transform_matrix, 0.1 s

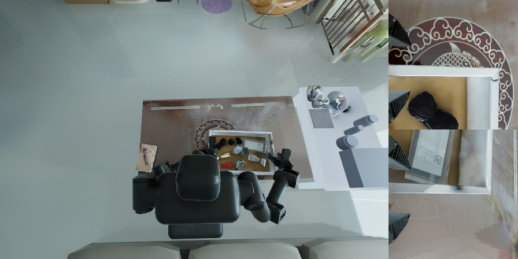R 273 -617 82, 64 -3 -77, -5 -100 0, 63. L 321 -121 85, 43 -2 -90, -5 -100 0, 64. Camera 7 22 1412, 34 -2 -94, -2 -100 1
right matrix: 0.765 -0.045 0.642 0.273 -0.035 -0.999 -0.028 -0.617 0.643 -0.001 -0.766 0.082; gripper: 0.063
left matrix: 0.903 -0.049 0.426 0.321 -0.045 -0.999 -0.019 -0.121 0.427 -0.002 -0.904 0.085; gripper: 0.064

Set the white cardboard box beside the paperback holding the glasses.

right matrix: 0.765 -0.045 0.643 0.274 -0.036 -0.999 -0.026 -0.616 0.643 -0.004 -0.766 0.081; gripper: 0.064
left matrix: 0.904 -0.049 0.426 0.321 -0.045 -0.999 -0.019 -0.121 0.426 -0.002 -0.905 0.084; gripper: 0.063
